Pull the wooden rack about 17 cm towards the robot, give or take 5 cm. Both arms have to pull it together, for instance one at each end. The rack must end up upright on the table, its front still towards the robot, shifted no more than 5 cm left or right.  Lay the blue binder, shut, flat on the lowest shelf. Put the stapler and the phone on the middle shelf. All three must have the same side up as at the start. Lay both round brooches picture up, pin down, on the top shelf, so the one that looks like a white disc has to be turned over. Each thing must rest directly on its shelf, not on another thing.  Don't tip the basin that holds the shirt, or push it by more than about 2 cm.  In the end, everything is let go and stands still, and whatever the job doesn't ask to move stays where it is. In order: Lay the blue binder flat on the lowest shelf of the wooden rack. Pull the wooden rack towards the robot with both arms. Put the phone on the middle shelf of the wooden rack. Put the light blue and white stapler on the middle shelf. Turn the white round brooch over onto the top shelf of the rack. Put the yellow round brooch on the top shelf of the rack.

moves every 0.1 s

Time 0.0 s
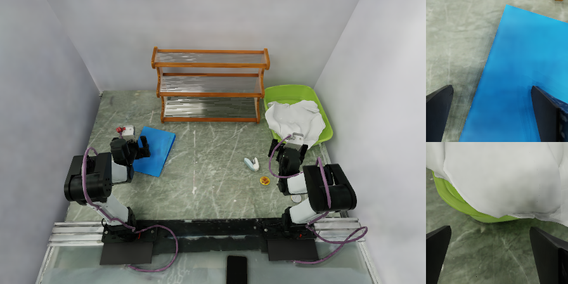C559 R588723384526525593596495474088 L420732390498540591600494504088

R488501496500495501460 L500488501
R475502492499490502460 L500475502
R462502488499485504463 L503465513501500501462
R452498488500481505490 L506455526504501502463
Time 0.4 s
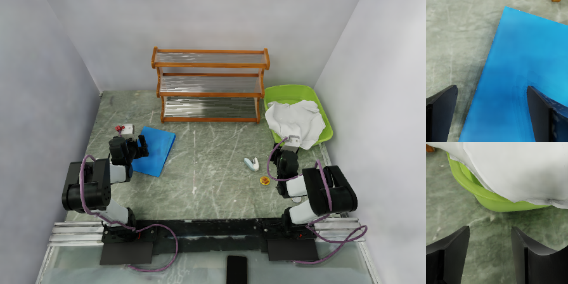C559 R582725381519528594598495482043 L420727391499541591600494504065

R453495489502481506494 L508458533505501502473
R455497489501481506500 L513465534504502502500
R456499489500481507500 L515469533503501502500
R456497489500481507500 L517468536504501502500
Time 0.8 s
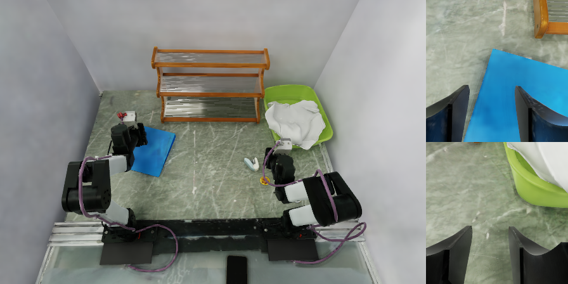C559 R570725378500528596600499500040 L424717400500537593600496501051

R455494491501481508500 L519468537504501502500
R455492492502480508500 L520470536504501502500
R457492493502481507500 L520470534504500502500
R457490497502480507500 L521468534505500501500
